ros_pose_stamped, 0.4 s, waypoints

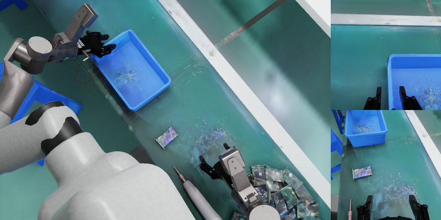R 268 9 117, 13 75 -64, 99 -17 0, 69. L 227 483 74, 74 -4 -67, 1 -100 7, 34. Camera 105 21 1081, 13 17 -98, 80 -60 0
right_pose: {position: {x: 0.2684, y: 0.0085, z: 0.1169}, orientation: {x: -0.693, y: -0.585, z: -0.322, w: 0.273}}
right_gripper: {position: 0.0692}
left_pose: {position: {x: 0.2269, y: 0.4826, z: 0.0741}, orientation: {x: 0.913, y: 0.018, z: 0.407, w: 0.031}}
left_gripper: {position: 0.0335}

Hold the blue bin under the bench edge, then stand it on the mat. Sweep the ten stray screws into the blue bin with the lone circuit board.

right_pose: {position: {x: 0.2684, y: 0.0086, z: 0.1169}, orientation: {x: -0.693, y: -0.584, z: -0.322, w: 0.273}}
right_gripper: {position: 0.0702}
left_pose: {position: {x: 0.2207, y: 0.4911, z: 0.1140}, orientation: {x: 0.913, y: 0.016, z: 0.408, w: 0.024}}
left_gripper: {position: 0.0352}
